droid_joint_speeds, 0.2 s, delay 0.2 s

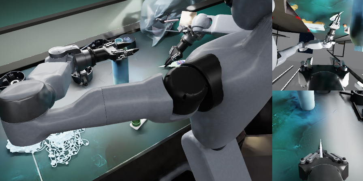R joints -12 34 -33 86 28 -26 -56, 509 -185 15, 18 57 -80, 95 -30 1, 9. L joints 139 17 -89 -99 91 12 -67, 396 102 314, -3 -100 -9, 99 -2 -13, 62. Camera -267 507 849, 59 -38 -71, -54 -84 0

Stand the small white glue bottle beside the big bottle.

[0.03, -0.06, 0.05, 0.09, 0.08, -0.02, -0.07, 1.00, 0.00, 0.00, 0.00, 0.00, 0.00, 0.00, 0.00, 0.32]
